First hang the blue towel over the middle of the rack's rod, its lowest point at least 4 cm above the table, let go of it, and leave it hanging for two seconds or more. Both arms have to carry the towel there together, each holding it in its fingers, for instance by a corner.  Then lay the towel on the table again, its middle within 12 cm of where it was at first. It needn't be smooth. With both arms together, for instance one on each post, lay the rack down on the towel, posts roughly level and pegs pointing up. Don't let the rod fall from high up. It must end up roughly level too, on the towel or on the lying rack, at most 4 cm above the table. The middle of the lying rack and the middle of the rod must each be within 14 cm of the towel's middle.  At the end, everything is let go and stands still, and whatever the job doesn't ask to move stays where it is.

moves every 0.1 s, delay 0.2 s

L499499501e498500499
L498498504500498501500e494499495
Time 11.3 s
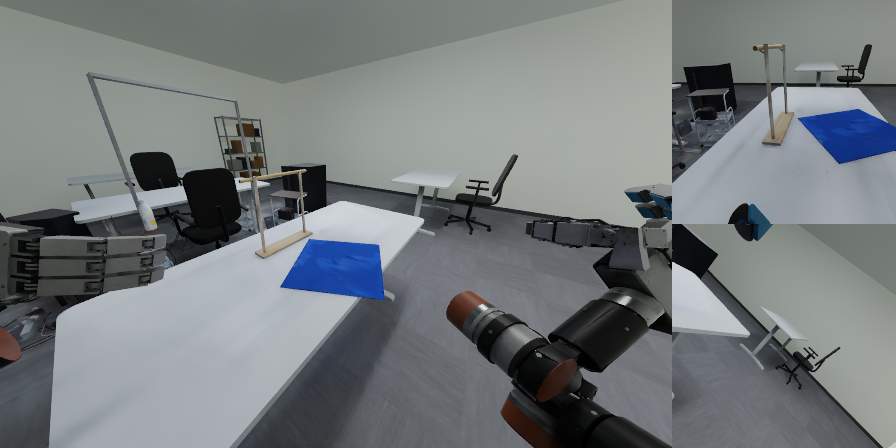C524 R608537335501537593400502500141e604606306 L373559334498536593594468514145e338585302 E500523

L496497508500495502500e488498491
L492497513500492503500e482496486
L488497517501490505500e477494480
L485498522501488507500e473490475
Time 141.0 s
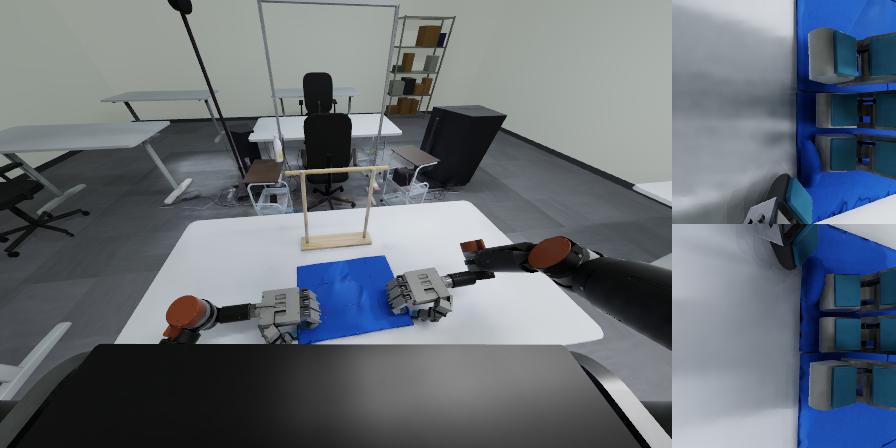C545 R565675314494600499591505459010e626586308 L471675299505600500577496564010e387641240 E500543

hold
hold
R500499494 L499498496
R500497488500501500500 L499496491500501500500
R500496489 L500497491
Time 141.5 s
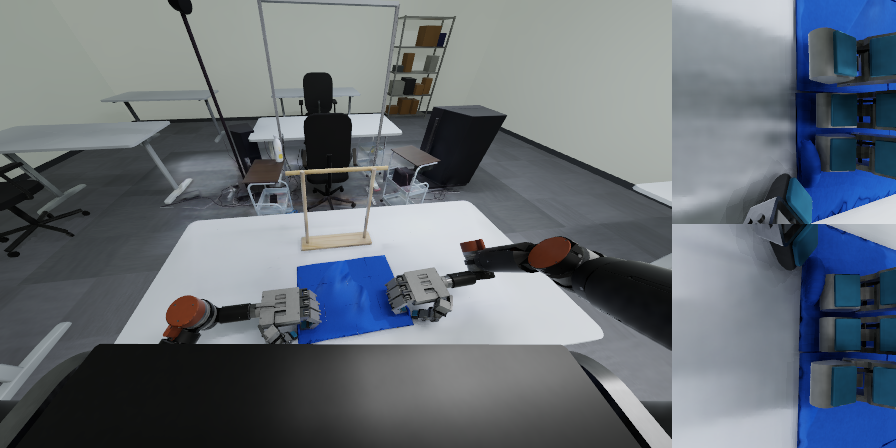C545 R565675313494600499591505459010e626586308 L471675299505600500577496564010e386641239 E500543

R500498489 L500499491
R500500488 L499500490
R500500488500501500500 L499500490500501500500
R500499490 L499500491
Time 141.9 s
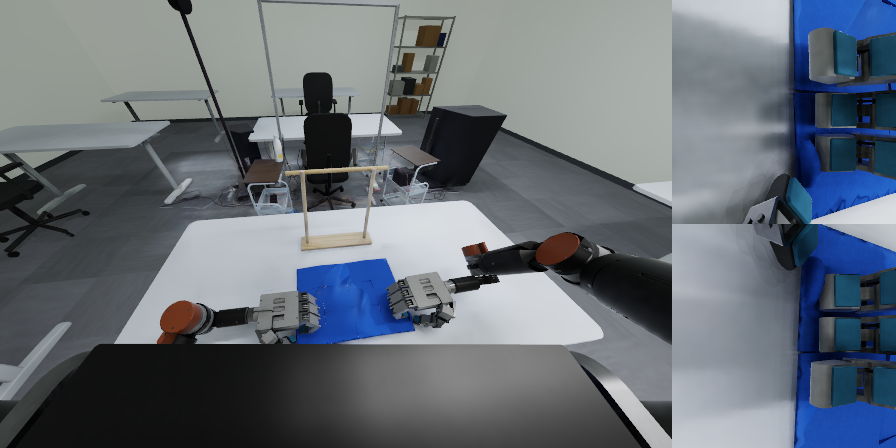C545 R564674308494600499591505458010e628583308 L471674295505600500578496563010e386641236 E500543

R501499490 L500500492
R501500491 L500500492
R500500492 L500500493
R500500493500501500500 L499501494
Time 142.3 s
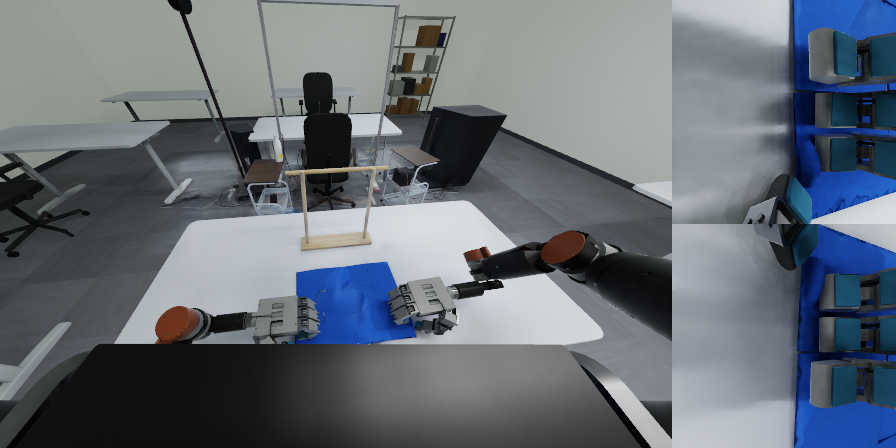C545 R564674304494600499590505457010e630582308 L471674292505600501578496562010e385641234 E500543

R500500493 L499500495500501500500
R500500493 L500500495
R500500495 L500500496
R500500496 L500500496
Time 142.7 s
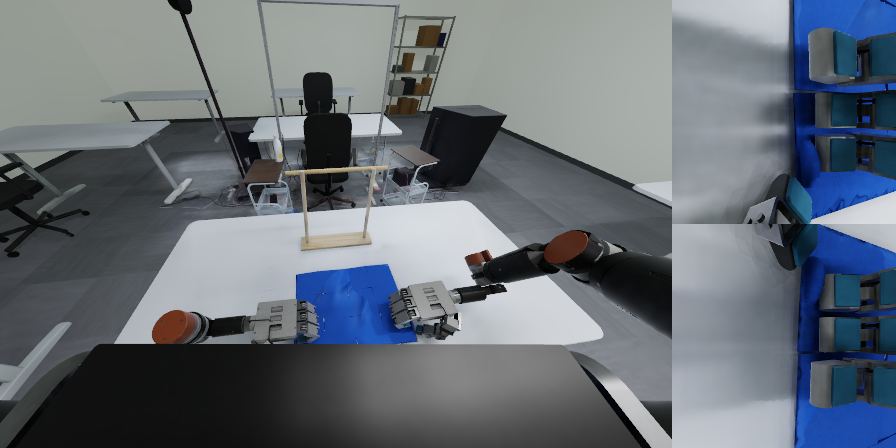C545 R564674301494600500590505456010e631581308 L470674289505600501579496562010e384641231 E500543

R501500496 L500500497
R501500496 L500500497
R500500496 L500500497
R500500497 L499500497
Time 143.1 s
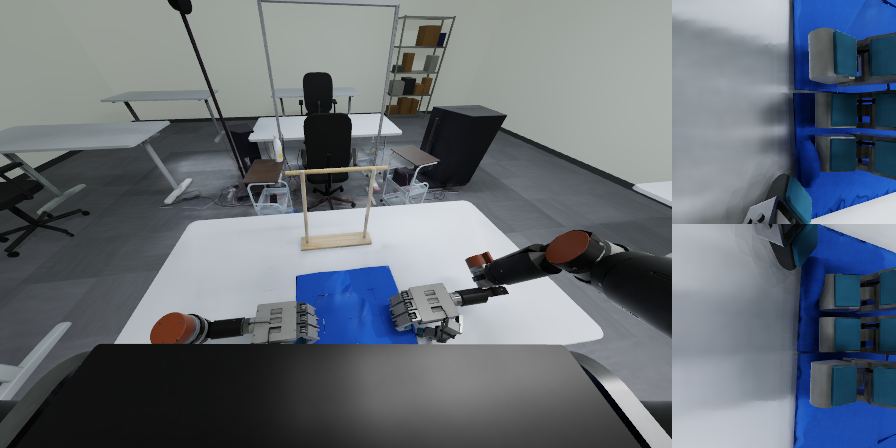C545 R564674299494600500590505456010e632581308 L471674287505600501579496561010e384641230 E500543

R500500497500501500500 L499500497
R500500497 L500500498
R501500497 L500500498
R501500498 L500500498
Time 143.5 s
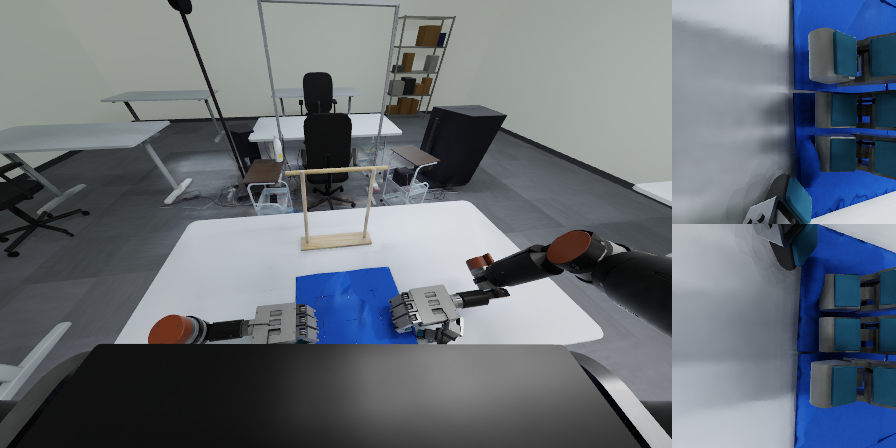C545 R564674298494600500590505456010e632581308 L470674286505600501579496561010e384641229 E500543

R500500498 L500501498
R500500497 L500501498
R500500497 L500500498500501500500
R500500498 L500500498
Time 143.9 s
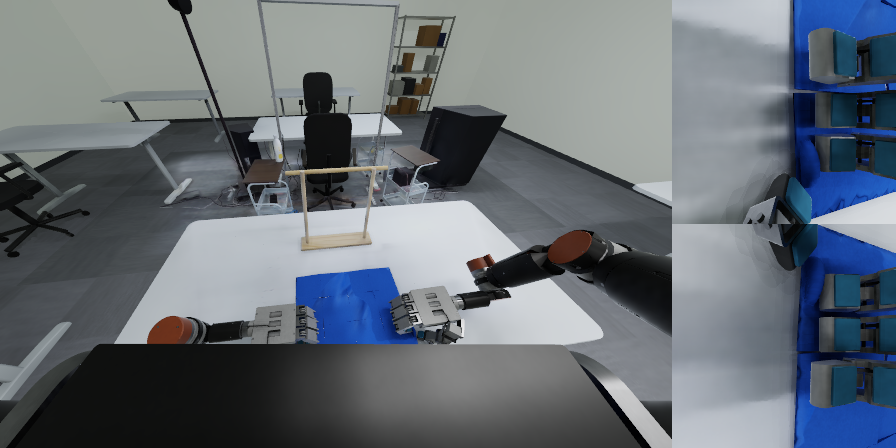C545 R564674297494600500589505456010e633581308 L470674285505600501579496561010e384641228 E500543

R500500498 L500500498
R500500497 L500500498
R501500497 L500500498
hold
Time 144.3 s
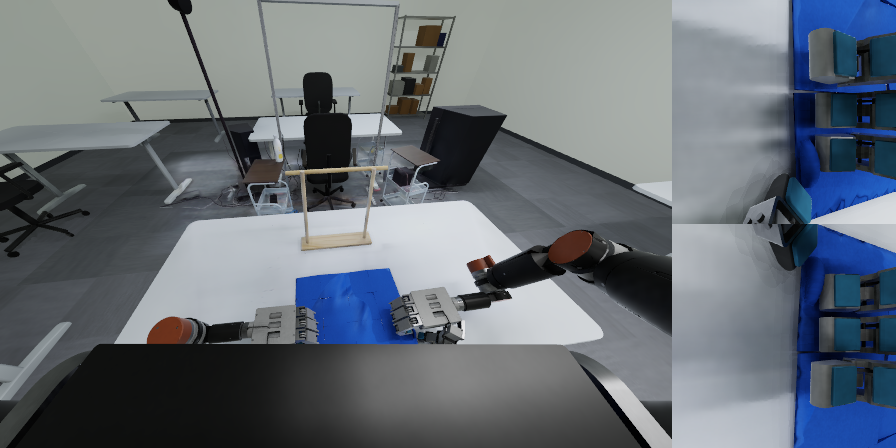C545 R564674296494600500589505456010e633581308 L470674284505600501579496561010e384641228 E500543

hold
hold
hold
hold
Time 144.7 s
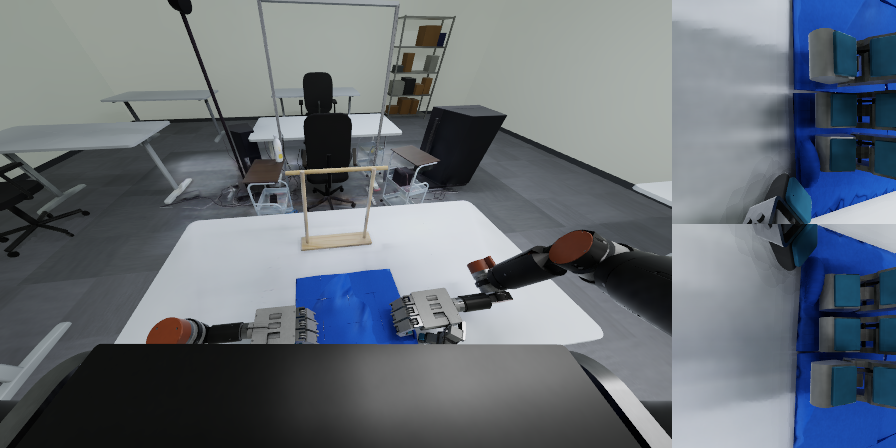C545 R564674295494600500589505456010e633581308 L470674284505600501579496561010e384641228 E500543

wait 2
R500500500500500500506 L500499500500500500507
R500499500500500500506 L500499500500500500507
R500498500500500500508 L500498500500500500508
R499498500500500500506 L500497500500500500507
